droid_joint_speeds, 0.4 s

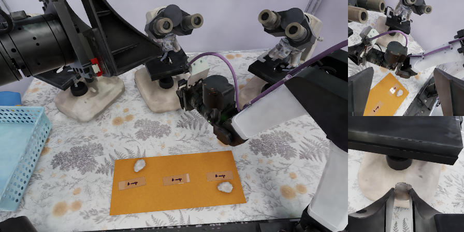R joints 34 110 42 58 8 -1, 417 -45 104, 88 44 -16, 45 -89 4, 23. L joints -42 57 66 -15 13 -30, 217 42 398, 59 -80 -10, -67 -56 49, 87. Camera -47 -2 571, 61 -2 -79, -5 -100 -1

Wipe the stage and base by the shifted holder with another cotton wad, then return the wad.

[0.11, -0.39, -0.02, -0.82, -0.19, -0.28, 1.00, 0.00, 0.00, 0.00, 0.00, 0.00, 0.00, 0.00]
